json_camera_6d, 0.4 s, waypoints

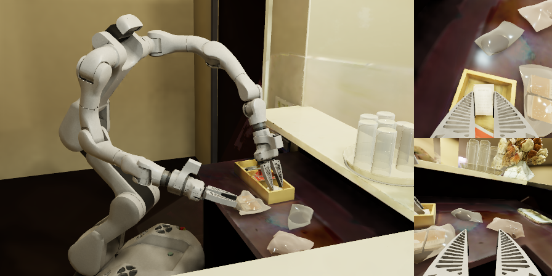R 92 224 1598, 95 31 -2, -7 17 -98, 63. L 286 197 1848, 26 97 -4, -82 20 -54, 40. Camera 870, 0 -94 -34
{"right": {"position": [0.092, 0.224, 1.598], "rotation": [0.303, -0.934, -0.188, -0.074, 0.174, -0.982], "gripper": 0.063}, "left": {"position": [0.286, 0.197, 1.848], "rotation": [0.511, -0.169, -0.843, -0.820, 0.199, -0.537], "gripper": 0.040}}

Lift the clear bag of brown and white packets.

{"right": {"position": [0.082, 0.221, 1.605], "rotation": [0.254, -0.908, -0.334, -0.091, 0.321, -0.943], "gripper": 0.065}, "left": {"position": [0.288, 0.199, 1.847], "rotation": [0.504, -0.175, -0.846, -0.823, 0.198, -0.532], "gripper": 0.058}}
